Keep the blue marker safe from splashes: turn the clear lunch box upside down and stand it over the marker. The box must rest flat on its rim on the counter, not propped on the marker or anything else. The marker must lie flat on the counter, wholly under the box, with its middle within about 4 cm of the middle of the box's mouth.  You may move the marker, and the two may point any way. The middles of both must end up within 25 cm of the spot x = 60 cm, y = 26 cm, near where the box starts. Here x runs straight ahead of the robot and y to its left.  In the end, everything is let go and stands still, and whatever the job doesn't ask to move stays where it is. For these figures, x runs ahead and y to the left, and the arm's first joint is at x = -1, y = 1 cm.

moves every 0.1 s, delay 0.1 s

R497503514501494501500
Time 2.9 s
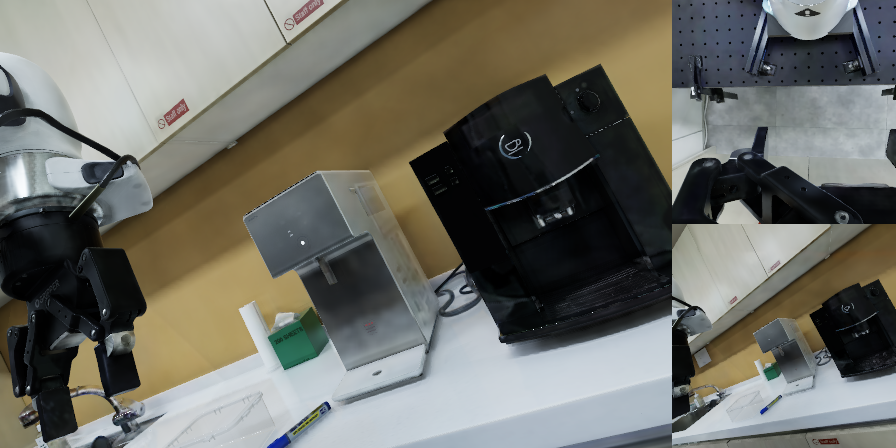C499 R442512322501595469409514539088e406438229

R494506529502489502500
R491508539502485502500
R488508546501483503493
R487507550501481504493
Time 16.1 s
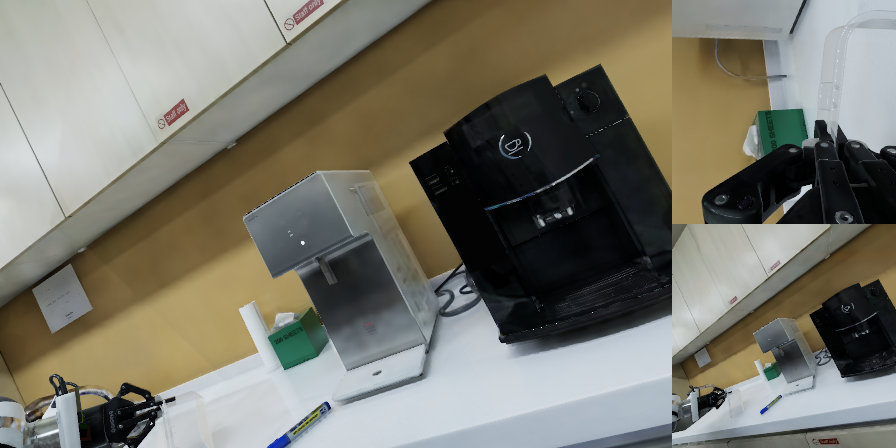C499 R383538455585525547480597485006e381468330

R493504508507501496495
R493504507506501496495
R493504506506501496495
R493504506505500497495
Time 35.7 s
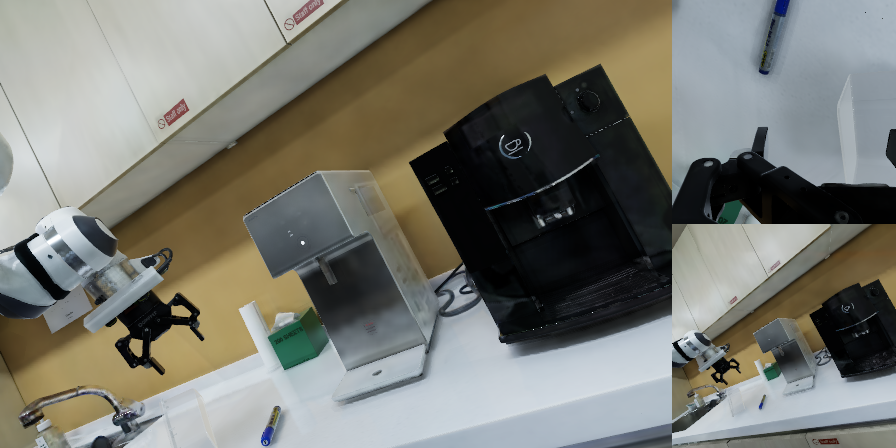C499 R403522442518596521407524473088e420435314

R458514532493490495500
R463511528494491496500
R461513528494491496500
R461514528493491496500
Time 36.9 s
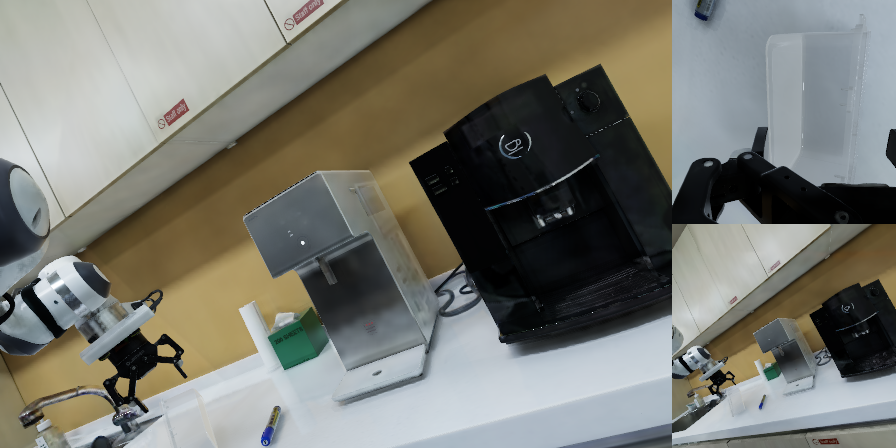C499 R382537454519598510413521455088e412456336

R499517508492498515500
R498514508492498515500
R496510506494498512500
R494510506493497513500
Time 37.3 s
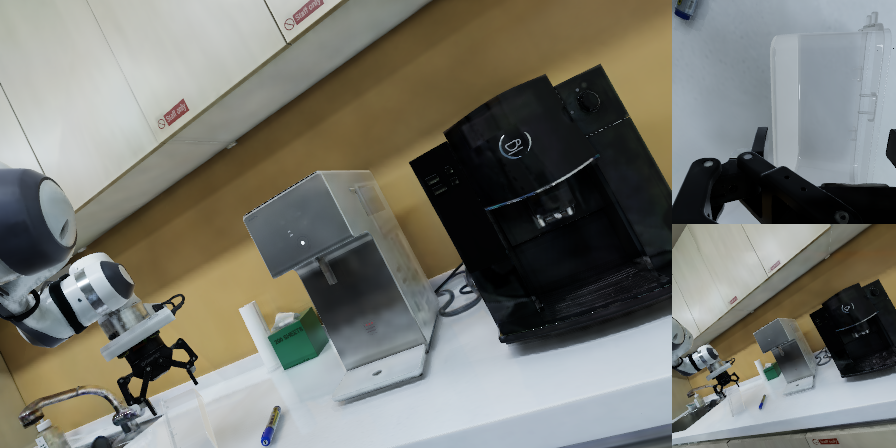C499 R384541456509600504412510454088e415460339

R492511504492497516500
R491512504491497518500
R492513504490498520500
R493511505493498516500
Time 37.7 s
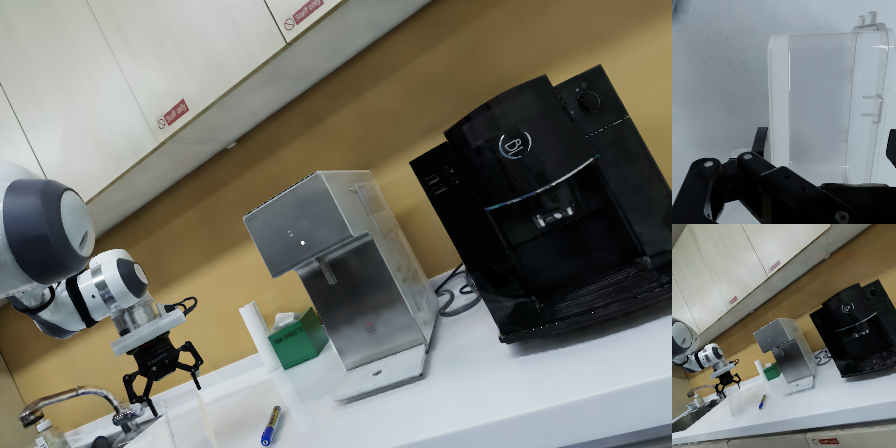C499 R383543455499600498411498454088e417463342

R493508506495498512500
R492505505497497509500
R491503503498497507500
R491502503498497507500
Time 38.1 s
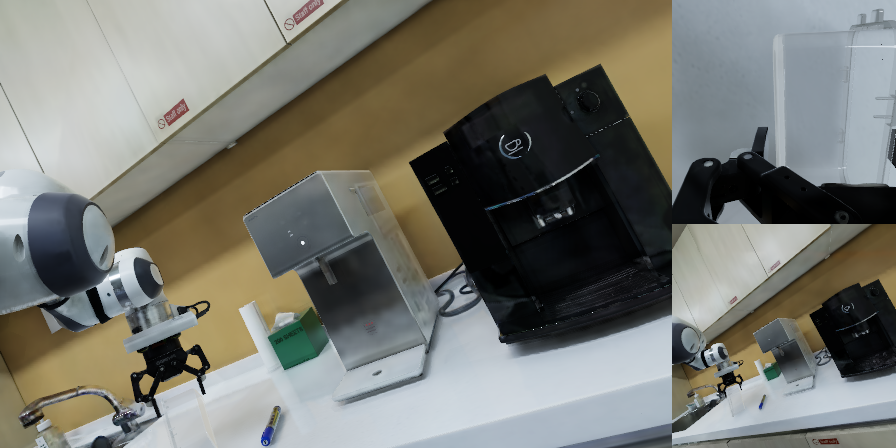C499 R384545456493600494412491454088e419467344

R493502503498498506500
R496502504499498505500
R499502504499499504500
R500500503
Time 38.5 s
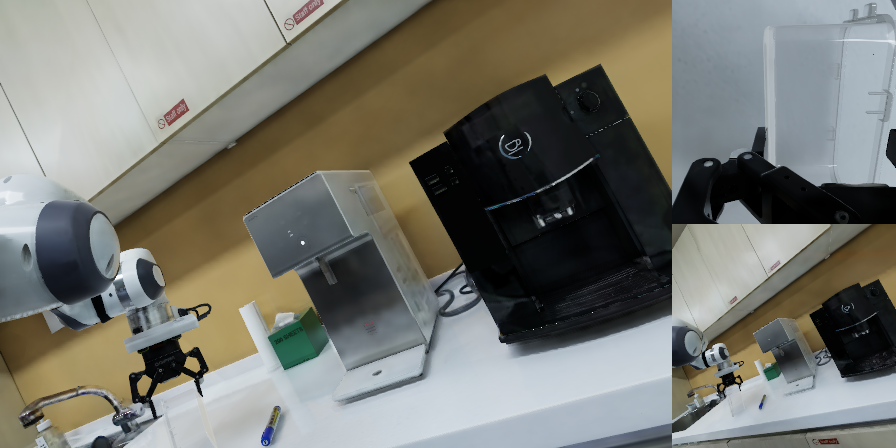C499 R382546456489599493413486453088e419469345

hold
R499498500
R498498499
R499499498
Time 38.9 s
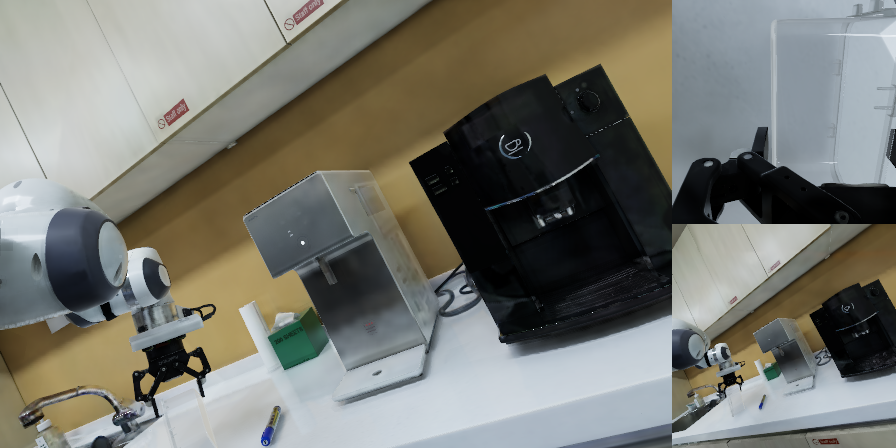C499 R382546457486599492413484452088e420471346

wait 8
R502500499
R502500499
R502500499
R502500499
hold
hold
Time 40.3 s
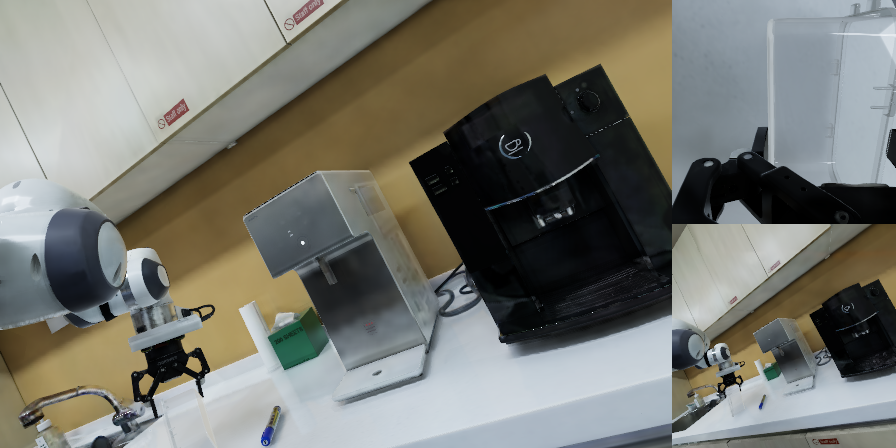C499 R382546457487599492414484452088e420471346

hold
hold
hold
hold
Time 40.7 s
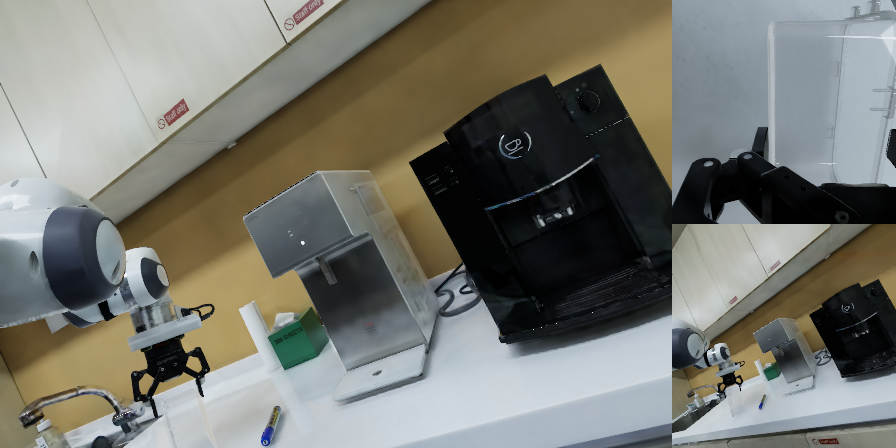C499 R382545457487599492413485452088e420470346

hold
hold
R500500501501500500460
R500500501501500500460
R500500501501500500460
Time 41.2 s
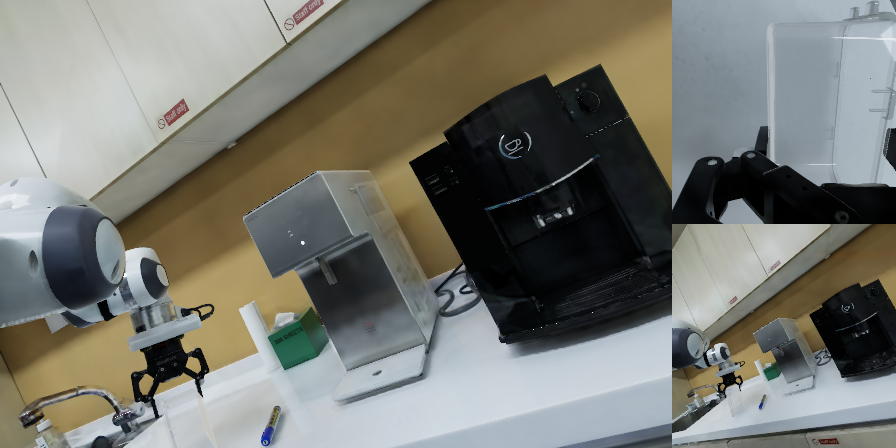C499 R382545456487599492413485452081e420470345

R500501501501500500460
R499501502501500500460
R500501502501500500460
R500501502
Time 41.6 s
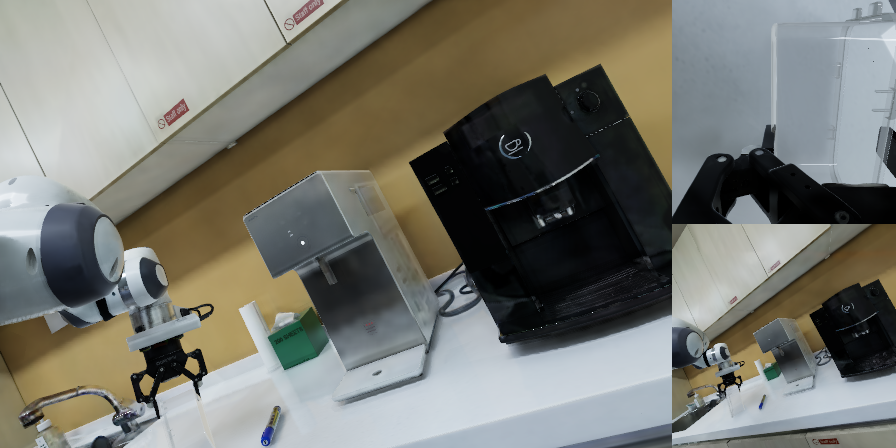C499 R382545456487599492413485452077e420470345

R500501502
R500501502
hold
R502484501502503493490
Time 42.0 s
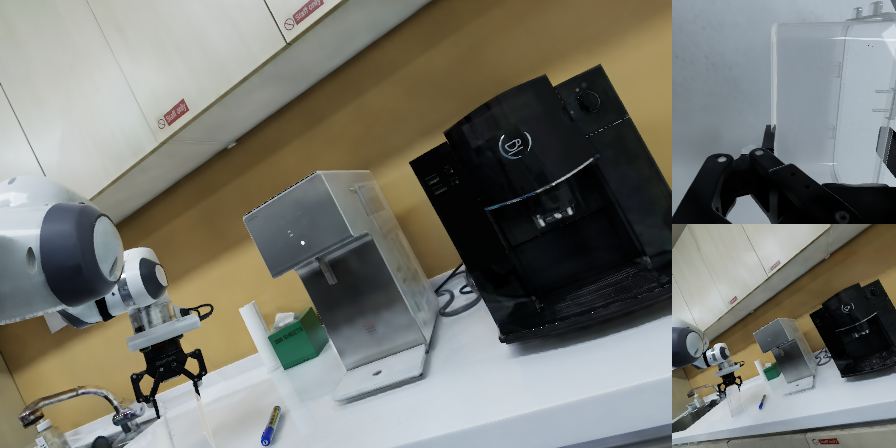C499 R382545456487599492413485452077e419469345

R504467500503505486490
R509462497505507479490
R512460492505507476490
R520469486504508474490
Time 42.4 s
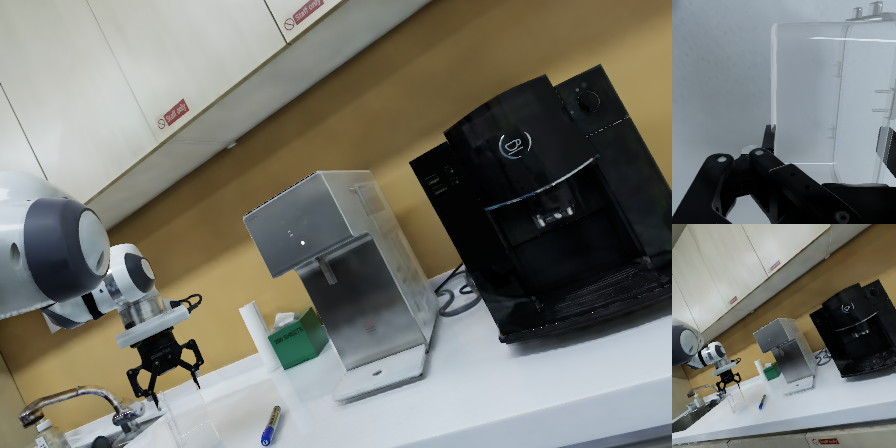C499 R384540458500600498410499456077e417467343

R529480481504509473490
R539491476503509473490
R545496473503509473490
R547498471504509474490
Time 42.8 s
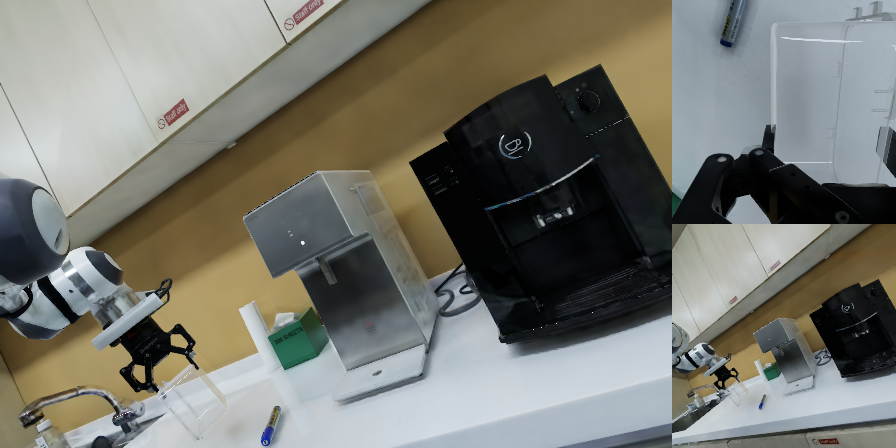C499 R392534455527596503410526465077e411460339

R547498471505509474490
R532497477504506481490
R531499478504505482490
R532500478504505480490
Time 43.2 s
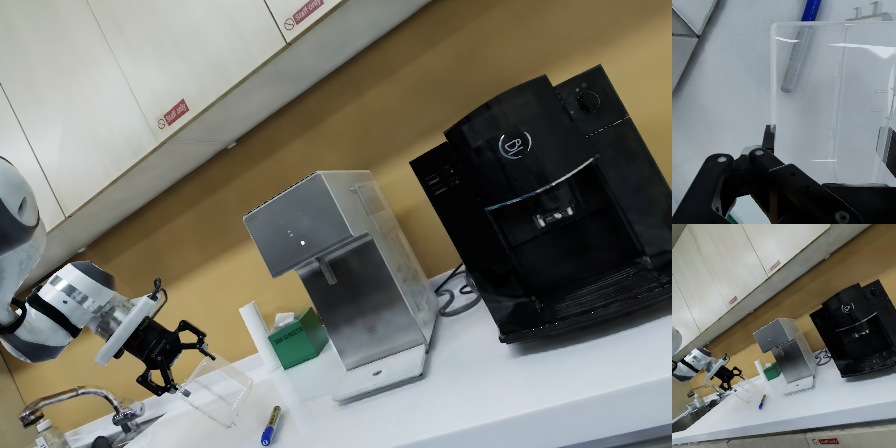C499 R406535449550587503416549474077e410454334

R525500483504504484490
R525502483504505482490
R526503483505506480490
R527505483506507476490
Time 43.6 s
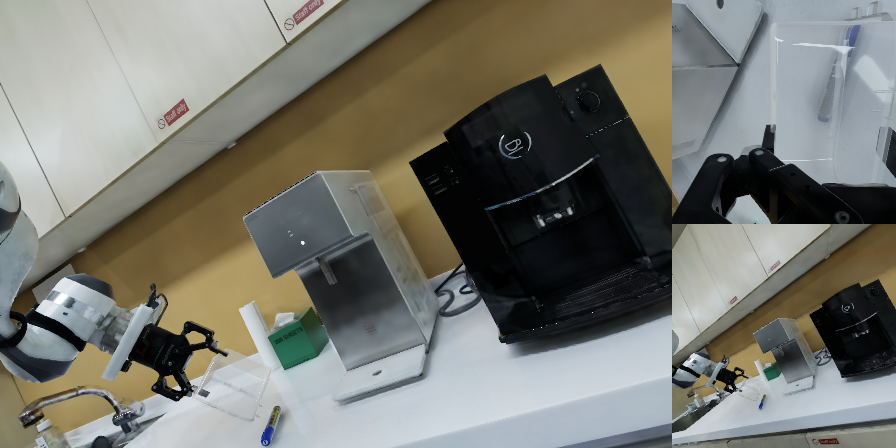C499 R416537444565576504425564481077e408452332

R526508482506508474490
R518512485505508473490
R511517490505508473490
R503521496505508476490
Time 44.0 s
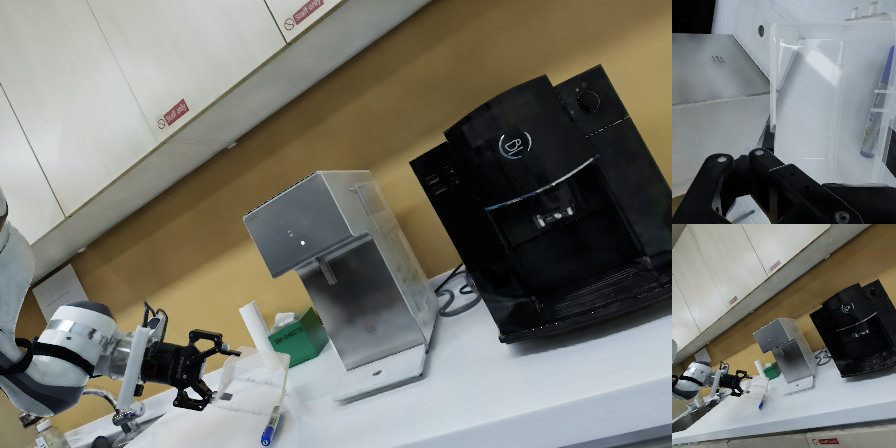C499 R425540440579561503439579490077e406452331

R498521501504506480490
R495518505503505483490
R493512508503505486490
R492508509503504489490
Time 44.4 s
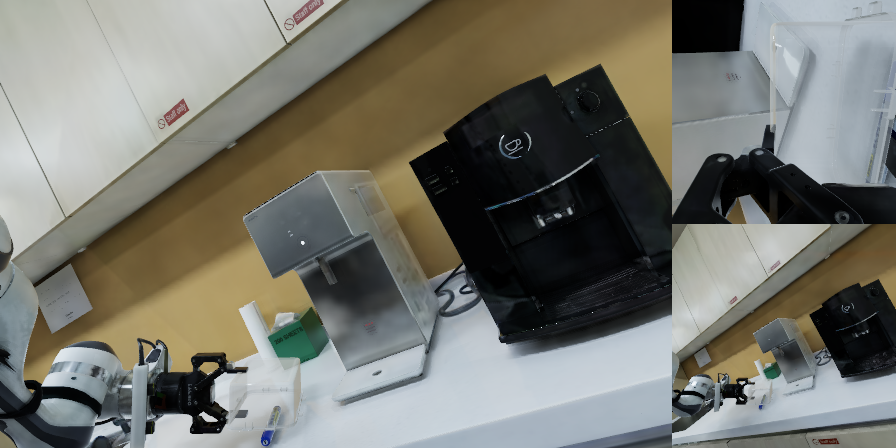C499 R428548436590543500457590497077e399461336

R491504509502504491490
R491503508501503493490
R491503507501502495490
R491504506501502496490
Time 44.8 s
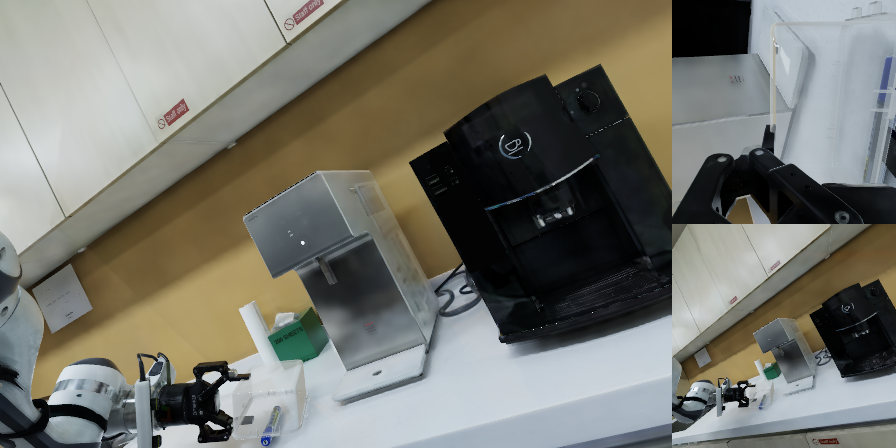C499 R428551437593537499463593499077e397466338

R491505505500502496490
R491504505500502496490
R491504505500502497490
R491504504500501497490
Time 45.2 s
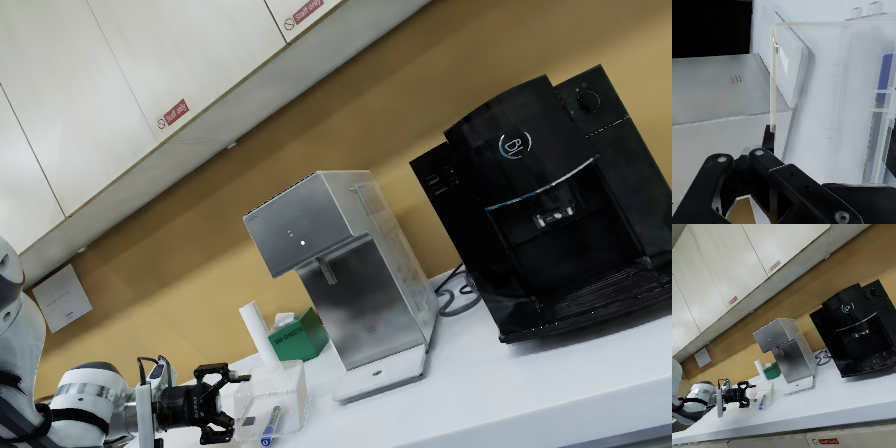C499 R428552437593536499464593501077e396468339

R491503504
R491503504
R491503504
R491503504
